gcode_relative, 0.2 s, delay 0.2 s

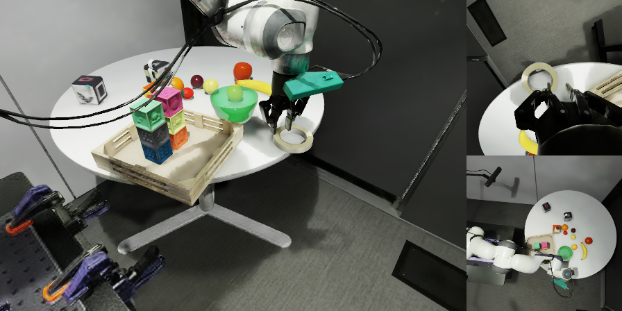R 725 -141 63, 0 1 -100, -90 43 1, 44. Camera 190 -440 483, 57 50 -65, 65 -76 -1

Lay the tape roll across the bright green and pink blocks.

G91 G1 X0.4 Y-0.2 Z-9.2 A0.0 B0.0 C0.0 S43.8
